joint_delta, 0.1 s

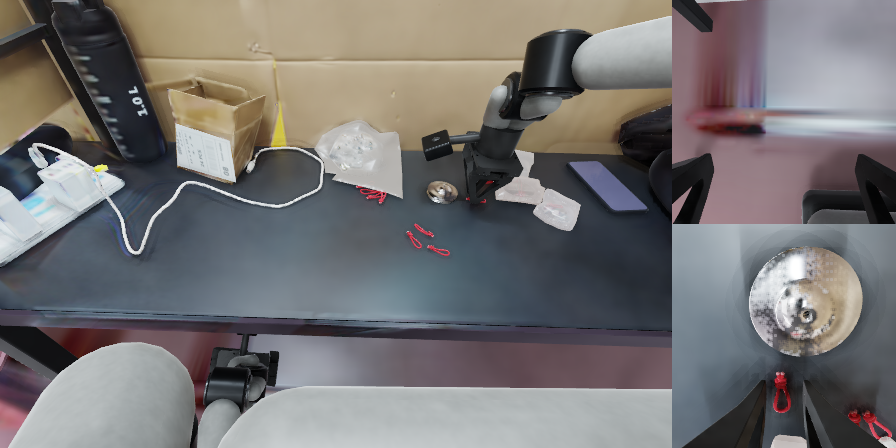R joints -93 40 -93 -86 28 35 -59, 507 -186 15, 0 0 -100, 100 -9 0, 23. L joints 39 16 3 -116 -3 44 -2, 359 246 -364, 51 9 -85, -1 -99 -11, 89. Torso joints 400. Base. Camera 64 62 392, 69 -1 -72, 0 -100 2

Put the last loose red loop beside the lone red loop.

R501500500500500500502501 B500500500
